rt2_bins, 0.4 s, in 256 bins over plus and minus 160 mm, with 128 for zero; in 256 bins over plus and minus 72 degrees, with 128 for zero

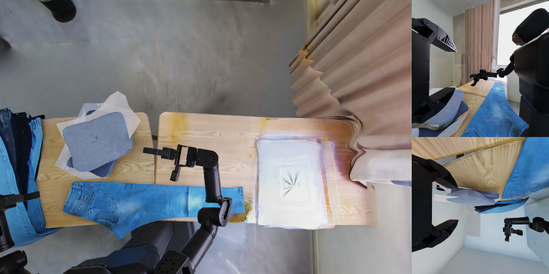R 491 -129 134, 31 94 -14, 4 13 99, 85. L 372 276 318, 10 -99 -10, -1 10 -99, 94. Camera 385 -412 1196, 12 -2 -99, -17 -99 0

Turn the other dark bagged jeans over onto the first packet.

0 128 129 128 128 128 128 21 128 128 128 128 128 128 0
